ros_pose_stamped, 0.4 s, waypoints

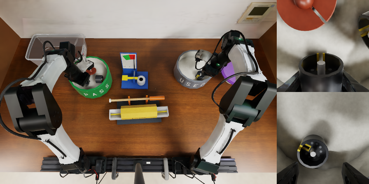R 461 -350 105, 18 10 -98, 85 -53 10, 53. L 395 292 87, 8 -4 -100, -44 -90 0, 43. Camera 43 1 785, 39 1 -92, 1 -100 0
right_pose: {position: {x: 0.4605, y: -0.3499, z: 0.1046}, orientation: {x: -0.867, y: -0.487, z: -0.103, w: 0.001}}
right_gripper: {position: 0.0531}
left_pose: {position: {x: 0.3945, y: 0.2919, z: 0.0867}, orientation: {x: 0.973, y: -0.227, z: 0.044, w: 0.012}}
left_gripper: {position: 0.0432}

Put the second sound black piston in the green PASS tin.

right_pose: {position: {x: 0.4597, y: -0.3472, z: 0.1036}, orientation: {x: -0.864, y: -0.492, z: -0.108, w: 0.009}}
right_gripper: {position: 0.0545}
left_pose: {position: {x: 0.3946, y: 0.2918, z: 0.0867}, orientation: {x: 0.973, y: -0.227, z: 0.044, w: 0.011}}
left_gripper: {position: 0.0320}
